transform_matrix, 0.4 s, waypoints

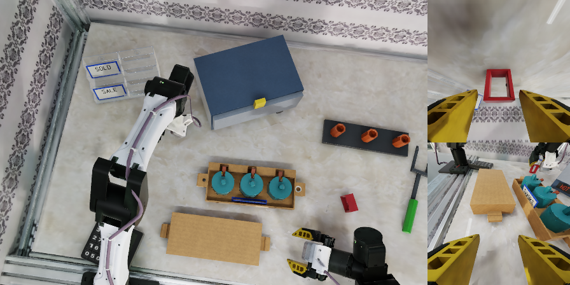R 162 -125 51, 14 86 -48, 99 -12 8, 58. L 445 306 43, -1 50 -87, -100 1 2, 61. Camera 188 83 946, 24 3 -97, 13 -99 0
right matrix: -0.017 0.990 0.142 0.162 0.492 -0.116 0.863 -0.125 0.870 0.085 -0.485 0.051; gripper: 0.058
left matrix: -0.016 -1.000 -0.014 0.445 -0.866 0.007 0.500 0.306 -0.500 0.021 -0.866 0.043; gripper: 0.061

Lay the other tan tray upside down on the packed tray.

right matrix: -0.010 0.989 0.145 0.162 0.491 -0.121 0.863 -0.125 0.871 0.080 -0.484 0.051
left matrix: -0.017 -1.000 -0.014 0.444 -0.866 0.007 0.500 0.301 -0.500 0.021 -0.866 0.035; gripper: 0.062
